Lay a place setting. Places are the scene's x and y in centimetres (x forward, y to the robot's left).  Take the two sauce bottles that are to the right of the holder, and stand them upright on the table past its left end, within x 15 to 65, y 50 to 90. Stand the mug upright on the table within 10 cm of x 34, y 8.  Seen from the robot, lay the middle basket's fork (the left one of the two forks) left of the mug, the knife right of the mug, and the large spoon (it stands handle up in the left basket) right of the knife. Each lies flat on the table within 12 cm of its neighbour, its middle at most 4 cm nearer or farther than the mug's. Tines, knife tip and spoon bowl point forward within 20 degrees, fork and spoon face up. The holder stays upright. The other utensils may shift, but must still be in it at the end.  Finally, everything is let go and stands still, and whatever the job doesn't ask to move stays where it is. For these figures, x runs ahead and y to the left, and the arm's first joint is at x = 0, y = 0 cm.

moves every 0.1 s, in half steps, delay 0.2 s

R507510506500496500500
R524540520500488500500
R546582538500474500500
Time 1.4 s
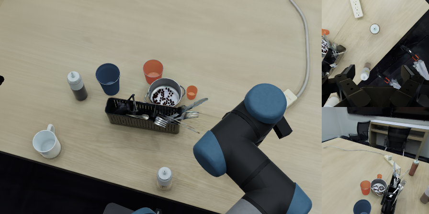C566 R542742328498600501541502409085

R567634553498458500500
R580680562499444498500
R582712561499434498500
R572728550499430498500
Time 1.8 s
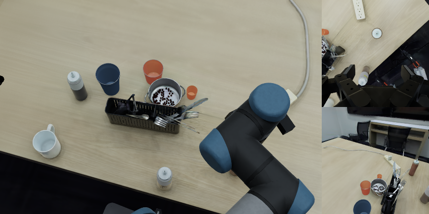C566 R547750333499600501550502413085

R557724536498432500500
R540700522498440500500
R524656510498454500500
R512606503498470500500
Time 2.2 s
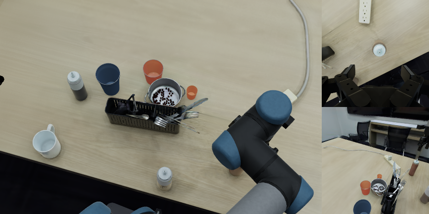C566 R556776340500600501572501430085

R504564499498482500500
R500536498498490500500
R499518496
R497510495
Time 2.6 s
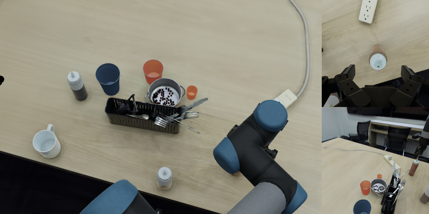C566 R559790341500600500582500442085

R497508497
R497506497
R497504497
hold
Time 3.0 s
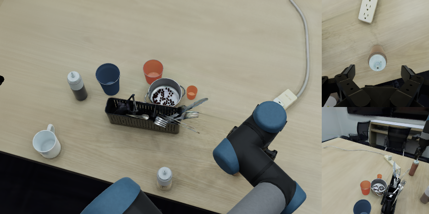C566 R559792341500600500582500443085

hold
hold
hold
hold
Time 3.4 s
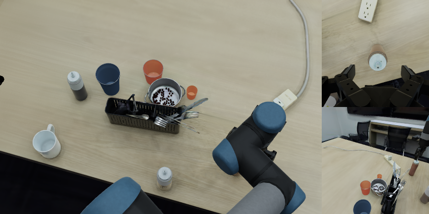C566 R559792341500600500583500444085

R501516502
R503558503
R501598502
R500608500
R499588498
R499558498
R499532498
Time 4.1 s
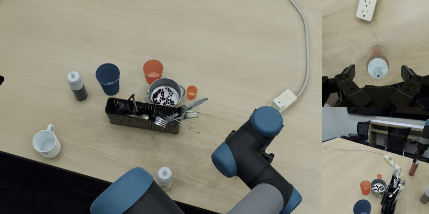C566 R559800341500600500583500444085

R498516500
R500508500
R500504500
hold
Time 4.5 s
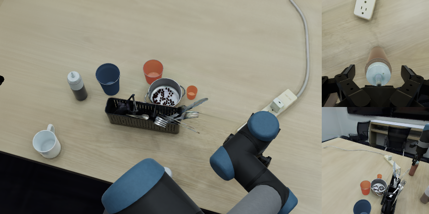C566 R559806341500600500583500444085

hold
hold
hold
R500500500500500500460
R500500500500500500460
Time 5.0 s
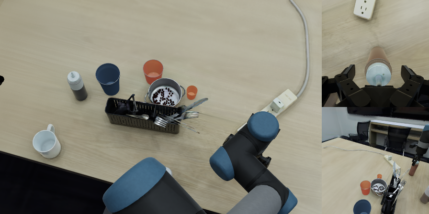C566 R559807341500600500583500444085

R500500500500500500460
hold
R500500500500500500460
R500500500500500500460
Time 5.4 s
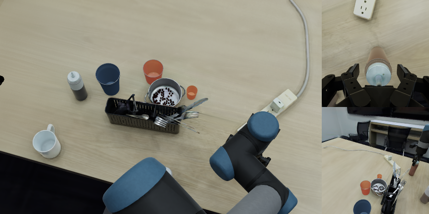C566 R559807341500600500583500444070

R500500500500500500460
R500500500500500500460
R500500500500500500460
R500500500500500502461
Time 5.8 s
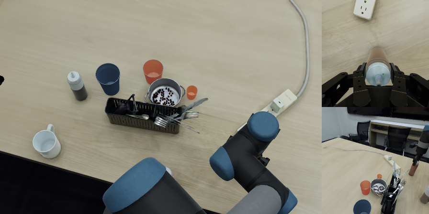C566 R559807341500600500583500444040

R500500500500500502461
R478488507500496500461
R419462522500484500490
R342428532500468500490
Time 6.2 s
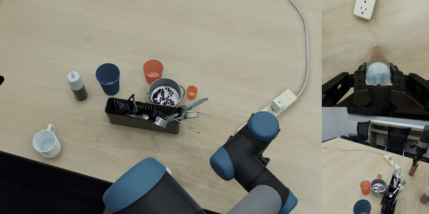C566 R559807341500600500583500444039

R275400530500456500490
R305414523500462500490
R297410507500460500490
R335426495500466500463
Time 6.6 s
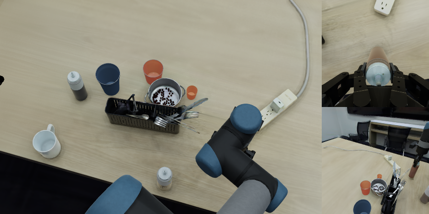C566 R543800344500600499588500453038

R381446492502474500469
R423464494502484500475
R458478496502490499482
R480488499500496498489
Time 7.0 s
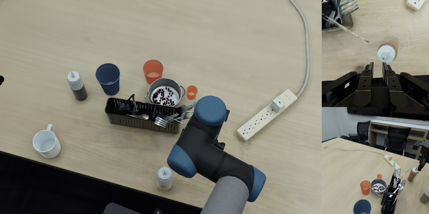C566 R523792344500600499594500466015

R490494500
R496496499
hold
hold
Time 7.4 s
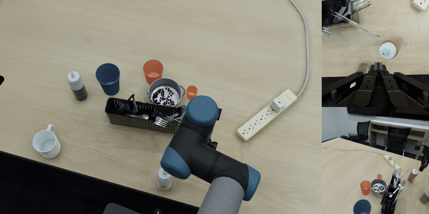C566 R519790344500600500595500468001

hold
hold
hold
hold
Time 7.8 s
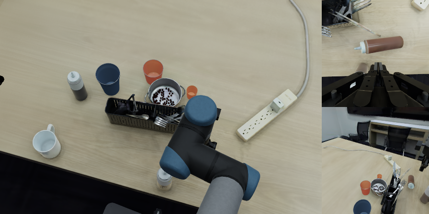C566 R519790344501600499595499468001

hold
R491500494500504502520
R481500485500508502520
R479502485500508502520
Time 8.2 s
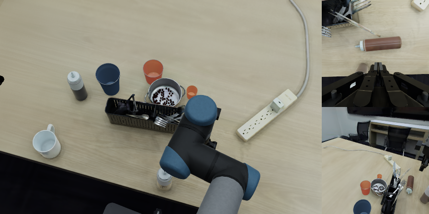C566 R519789344501600500595499468001

R472502479500510500540
R467504476500510500539
R463504473500512500533
R467504476500510500532
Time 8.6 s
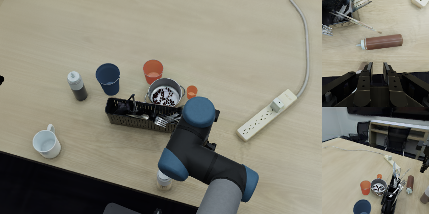C566 R517789342500600500594500465021

R465504473500512502539
R464504471500512502524
R462506470500514502520
R465506473500512502520
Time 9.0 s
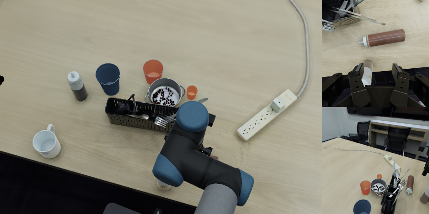C566 R513789340500600500592500461054

R465508473500512500511
R467508474500512500500
R467508474500512500500
R469508476500510500500
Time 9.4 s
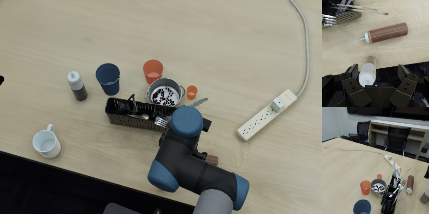C566 R509789337500600500590500456074

R472508479500508502500
R474508479498508501500
R476508480498508501500
R478508482498508501500
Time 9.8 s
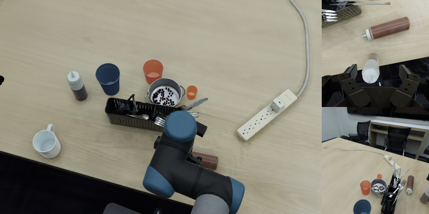C566 R506790334500600501588500452078

R478508482500506500500
R479506483500506500500
R481506485
R483506486500506500500
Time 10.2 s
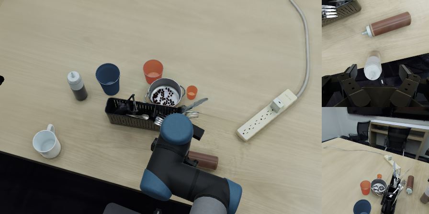C566 R503790333500600500586500449078

R484506488
R486506488
R488506489
R488506489500504500500
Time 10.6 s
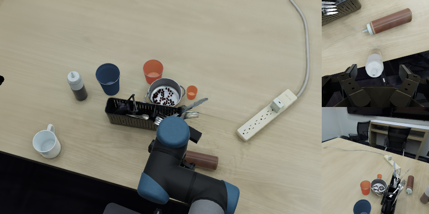C566 R502791331500600500585500447078

R490506491
R490506491
R490504491
R492504492498502501500
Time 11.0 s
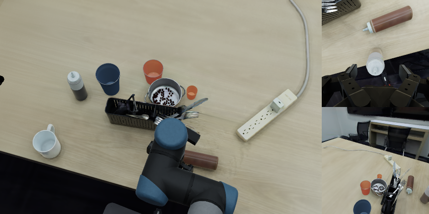C566 R501791330500600500584500446078

R492504492
R492504492498502501500
R492504492
R490504491500502500500
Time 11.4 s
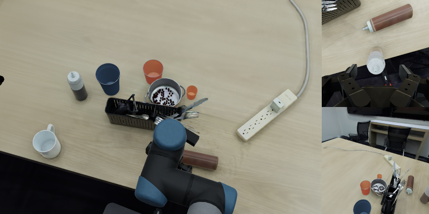C566 R500791330500600500584500445078

R490504491
R490506491500504500500
R491506494
R493504494
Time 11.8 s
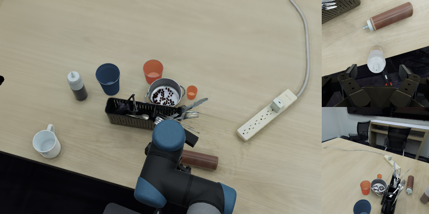C566 R499791329500600500583500444078

R495504495
R497504497
R497504497
R497504497
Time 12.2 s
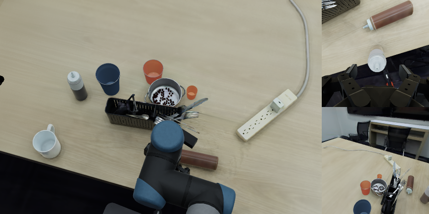C566 R498791329500600500582500443078

R499502498
hold
hold
hold
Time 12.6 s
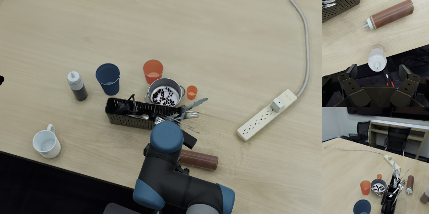C566 R498792328500600500582500443078

hold
R500518502
R499562504
R496600501
R495610497
R495588495
R495558495
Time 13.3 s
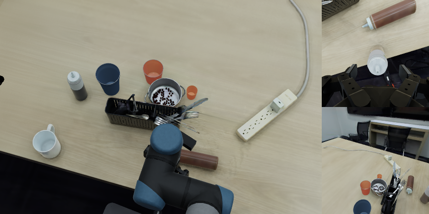C566 R498798329500600500582500443078

R497532495
R499516498
R498508500
R498504500
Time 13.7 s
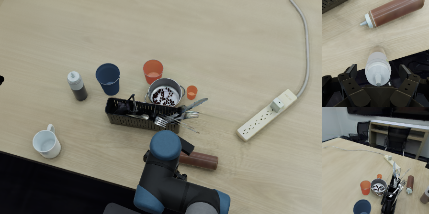C566 R497806328500600500582500443078

hold
hold
hold
hold
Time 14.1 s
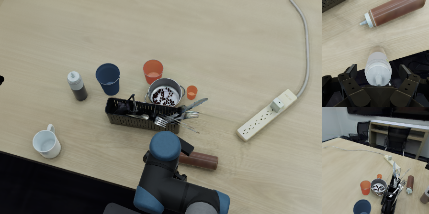C566 R497807328500600500582500443078

R502500500500500500460
R502500500500500500460
R502498500500500500460
hold
R500498500500500500460
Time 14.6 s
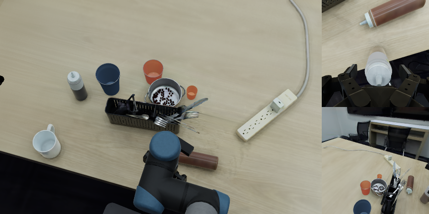C566 R497807328500600500582500443071

R500498500500500500460
R500500500500500500461
R500500500500500500461
R494494509500498500461
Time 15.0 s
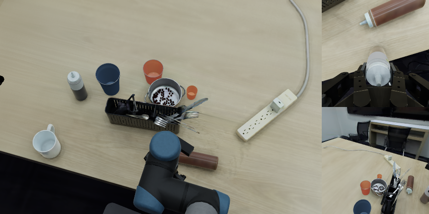C566 R497807328500600500582500443039

R472480532500490500490
R435460565500482500490
R387438594500472500490
R339420613500464500490
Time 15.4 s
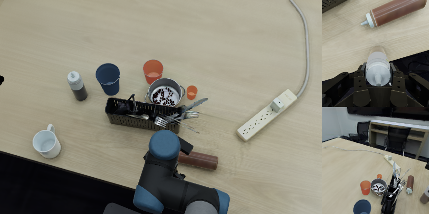C566 R496806329500600500583500444039

R297412618500460500490
R330430589500468500490
R318434573500468500490
R324442554500472500490
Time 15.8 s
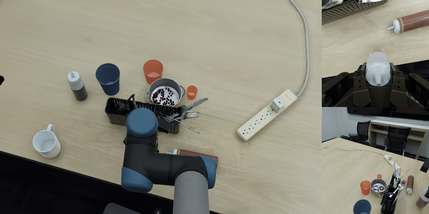C566 R480798342500600500590500456039

R349452540500476500490
R389466525500484500490
R429478514500490500490
R461488507
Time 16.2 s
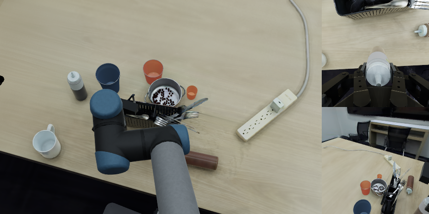C566 R460791349500600500594500467039

R481494504
R491498502
R495498503
R498498501
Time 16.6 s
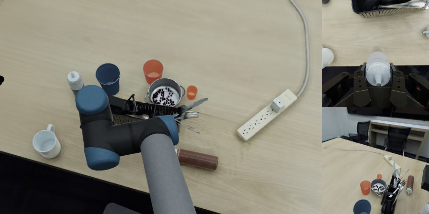C566 R454789350500600499595500470039

R498500501
hold
hold
hold
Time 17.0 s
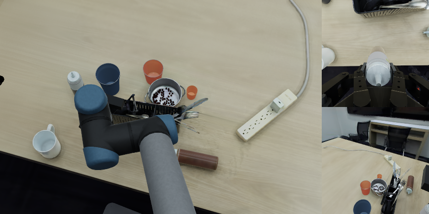C566 R453789350500600499595500470039

hold
R495500513500496500490
R477506544500486500490
R450516589500470500490
R418532637500456500490
R388554673502442500490
R368576690502434500490
R360594686502432500490
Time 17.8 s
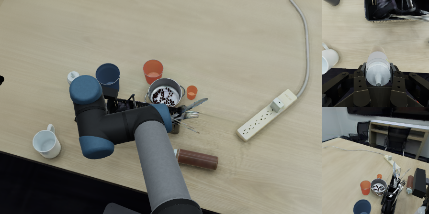C566 R448790360500600499598500480039

R368600664500438500490
R392588624500450500490
R427564581500468500490
R456540547500480500490
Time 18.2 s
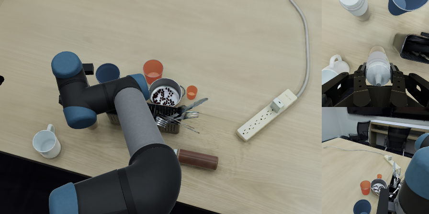C566 R432800382500600500600500507039

R475522525500490500490
R489510512
R495504505
R497502503
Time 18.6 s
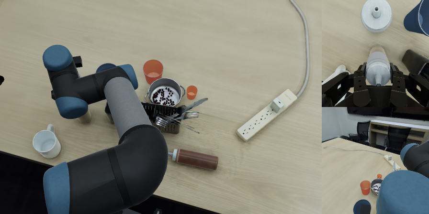C566 R425806389500600499599500517039

hold
hold
R500504500500500500514
R500506498500500500505
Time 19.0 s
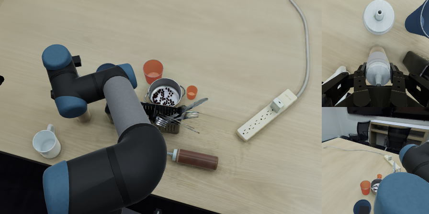C566 R425807390500600500598500518039

R500508498500500500510
R502510499500500500510
R503508497500500500528
R503506497500500500525
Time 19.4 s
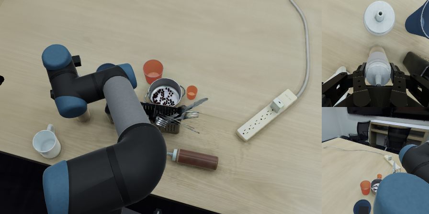C566 R424807390500600500598500518043

R503494497500500500522
R503480497498500500521
R503480497498500500508
R503468497
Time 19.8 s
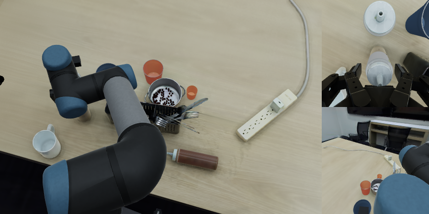C566 R424807390500600500598500518066

R502462499
R502454499
R502460499
R502456499
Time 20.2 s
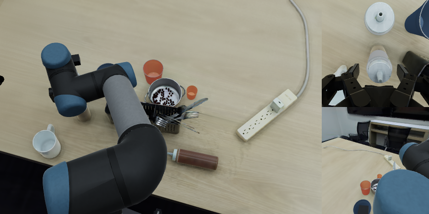C566 R424805390500600499598500519070

R502454499
R502450499
R502458499
R502456499502502500494
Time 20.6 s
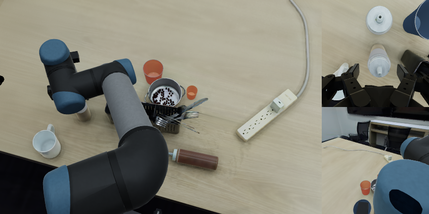C566 R424800390500600499598500519070

R502454500502502500494
R502462500502502500494
R502470500
R502480499
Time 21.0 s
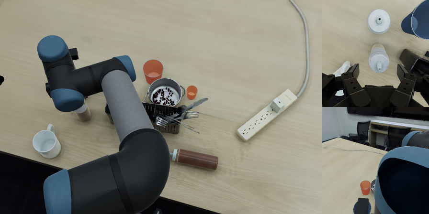C566 R424795390500600499598500519068

R502486499
R502492499
R502496499
hold
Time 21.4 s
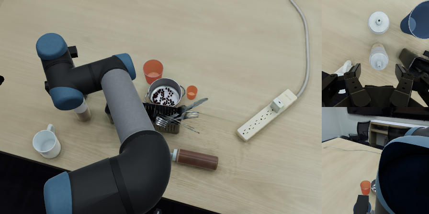C566 R424793390500600500598500518064

hold
hold
R500504500
R500504500
